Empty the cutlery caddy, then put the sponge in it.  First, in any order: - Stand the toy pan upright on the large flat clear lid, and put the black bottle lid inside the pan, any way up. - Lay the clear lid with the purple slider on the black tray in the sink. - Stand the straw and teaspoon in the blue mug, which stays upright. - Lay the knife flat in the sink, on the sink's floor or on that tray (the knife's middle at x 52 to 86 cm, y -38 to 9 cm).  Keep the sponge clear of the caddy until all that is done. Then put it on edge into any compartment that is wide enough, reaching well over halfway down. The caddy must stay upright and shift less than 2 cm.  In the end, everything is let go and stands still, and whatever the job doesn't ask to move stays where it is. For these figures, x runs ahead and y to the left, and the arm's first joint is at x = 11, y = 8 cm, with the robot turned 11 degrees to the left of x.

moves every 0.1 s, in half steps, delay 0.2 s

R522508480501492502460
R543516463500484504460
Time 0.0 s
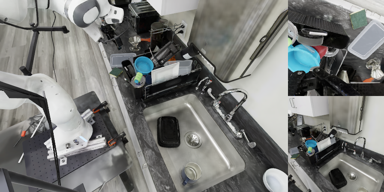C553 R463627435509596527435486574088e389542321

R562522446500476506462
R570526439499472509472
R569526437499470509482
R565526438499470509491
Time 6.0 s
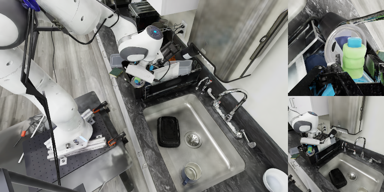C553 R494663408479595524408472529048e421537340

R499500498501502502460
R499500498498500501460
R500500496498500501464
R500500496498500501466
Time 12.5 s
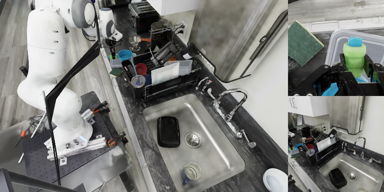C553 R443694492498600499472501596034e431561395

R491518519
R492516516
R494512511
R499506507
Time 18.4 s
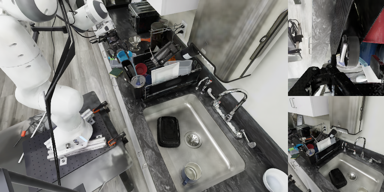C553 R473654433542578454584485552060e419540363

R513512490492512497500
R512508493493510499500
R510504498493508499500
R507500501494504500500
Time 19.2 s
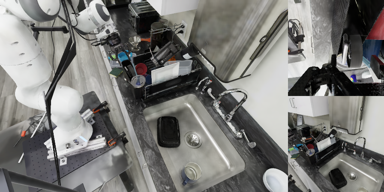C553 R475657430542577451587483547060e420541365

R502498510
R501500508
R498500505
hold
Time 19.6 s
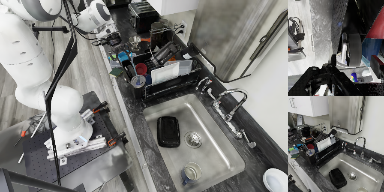C553 R476656431542575449587483547060e420542367

R496498500
R496498500
R497498499
R497500497
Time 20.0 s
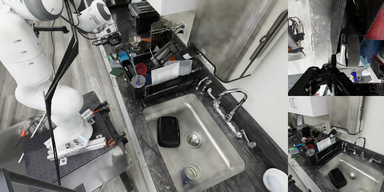C553 R476656431542575449587484547060e420542368

R497500497
R497500497
R497500497
R497500497
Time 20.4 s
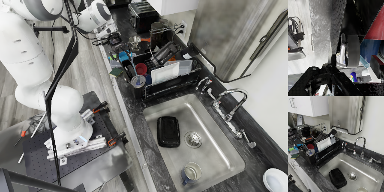C553 R476656431542575449587484547060e420542368

R502512490501502502500
R506520484500502504500
R511528480
R511532480
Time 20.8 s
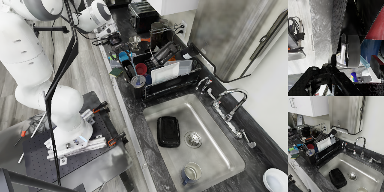C553 R476657430541575448587485547060e420542368

R511534485502502504500
R511534491
R510534494
R511534495
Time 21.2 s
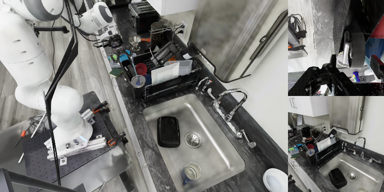C553 R477659427539574446588487546060e421542368

R511534495504500505500
R512530497
R511526500
R508522503
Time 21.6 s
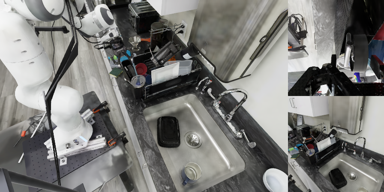C553 R478661426538575445588488545060e421542368

R506520504
R504518505
R503516503
R501510502
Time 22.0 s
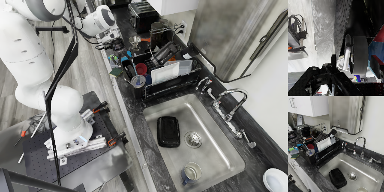C553 R479663426538575446588488545060e422543369

R498506501
R498502501
hold
hold
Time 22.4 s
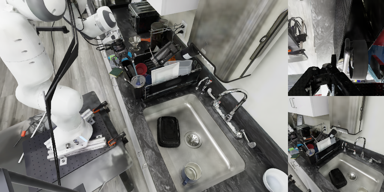C553 R479664426537576447588488545060e422543369

hold
R500498500499500498460
R500498500499500498460
R502498499499500498460
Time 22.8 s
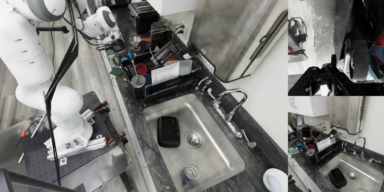C553 R479664426537576447588488545057e422543369

R502498499499502498460
R502498499499502498462
R498500496500502500471
R498500496500502500474
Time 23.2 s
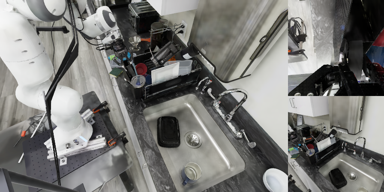C553 R479664426538576448588488545026e422543369

R498500496500502500475
R498500496500502500475
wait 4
R498456501
R497412503
R494400522495490504490
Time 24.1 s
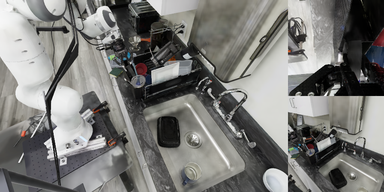C553 R479663426537576447589488545023e422542368

R491402545492478512477
R485432567486464519477
R483458583481458523477
R481480595478454524490
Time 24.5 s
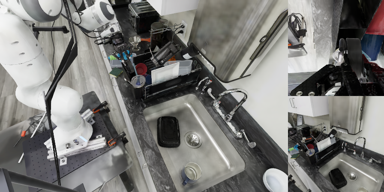C553 R478652430538577448586492550022e421542366

R483492605476452525490
R485498610475450528490
R489498619475448528490
R488496618474450526490
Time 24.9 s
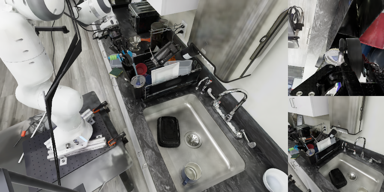C553 R474651441540577450573507569022e421544372

R487496616474450526490
R485498615474450526490
R484496613474450526490
R484498613474452526490
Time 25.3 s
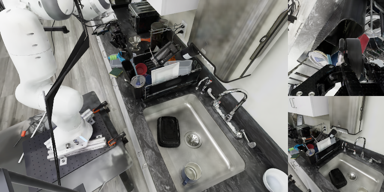C553 R472652456541578453552523582022e422549381

R483500611474450526490
R486506608474450526490
R487510603474450526490
R489516598476450525490
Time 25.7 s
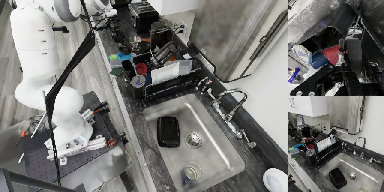C553 R469653470542579455527537589022e424556390

R489522593475450523490
R491528588475450523490
R493534583475448523490
R495540578474448522490
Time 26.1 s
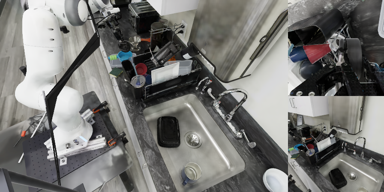C553 R467658482541580457500547588022e425563398

R498546572476448521490
R499552565476448521490
R501554560477450518490
R505538548483460511490
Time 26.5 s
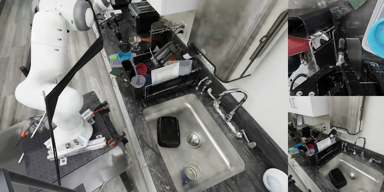C553 R464666490539582458473554580022e426572405

R509534542487466510490
R509528537489468509490
R508524536490470508490
R509522533492474506490
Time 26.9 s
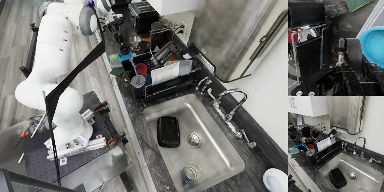C553 R464674493539582458456557570022e427579409

R509520533495476504490
R510514530496480502490
R512512530496482502490
R512512530498482501490
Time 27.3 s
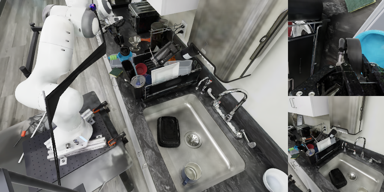C553 R463678495539582458448557563022e427582411

R512512528498482501490
R512512528498482501490
R511508526498484501490
R511502526500486500490
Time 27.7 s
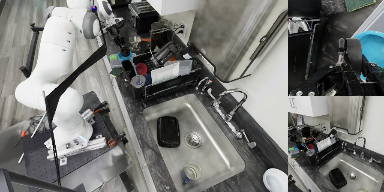C553 R463680495539582458444557560022e427584412

R513500525501488497490
R512496523501490497490
R512496523503490497490
R512496523503490497490
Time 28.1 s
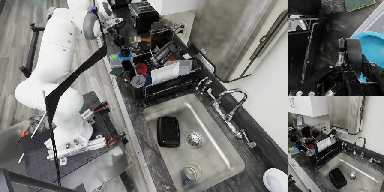C553 R463681496538582458443557559022e427585412

R510498520501492497490
R505500513
R503502507
hold
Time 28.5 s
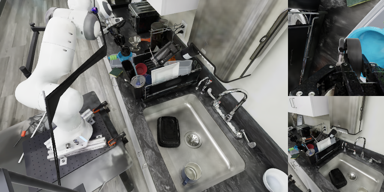C553 R464680498541582460441557557022e427585412

hold
hold
R498496496
R498496496
